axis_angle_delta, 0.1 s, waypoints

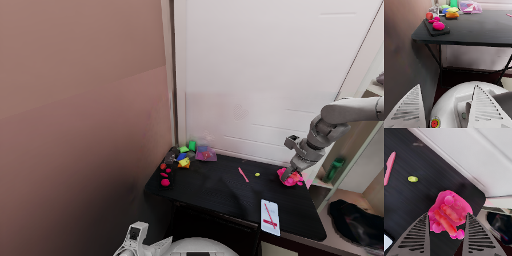R 408 -456 69, 25 -8 -96, 35 -92 17, 83. L 188 168 -22, 69 -15 -71, -21 -98 0, 119. Base. Camera -121 24 645, 86 0 -50, -1 -100 0

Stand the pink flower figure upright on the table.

right position: 0.1 1.3 0.0; rotation: -0.61 0.42 0.67 0.7; gripper: 8.2
left position: 0.0 0.0 0.0; rotation: -0.83 0.52 0.20 0.2
base: 0.0 0.0 0.0
